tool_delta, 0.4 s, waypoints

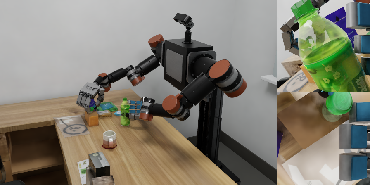R -328 814 1889, -14 98 16, 77 1 64, 9, tips -98 -69 134, -94 -103 130, -55 -97 106, -31 -113 103. L -81 818 1849, -100 1 -4, -4 0 100, 37, tips -102 59 139, -109 130 141, -72 130 133, -33 120 109. Camera 914, 0 34 94, 100 0 0

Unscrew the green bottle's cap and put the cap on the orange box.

R499501505500500500531t499505503i494490506m482469526r483469526 L499500500500500500497t500500500i499501500m500501500r500500500
